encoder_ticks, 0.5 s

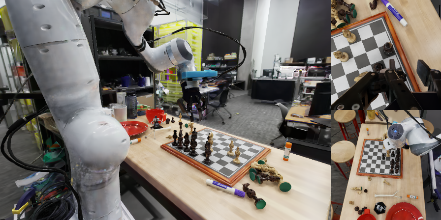R joints -2 -12 16 -131 -20 102 -46, 412 11 193, -17 -46 -87, -92 39 -3, 33. Camera -103 -384 399, 64 73 -26, 75 -66 0
2024,1907,2231,557,1819,3213,1525,33

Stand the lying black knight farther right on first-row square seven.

1909,1895,2097,472,1746,3320,1419,34
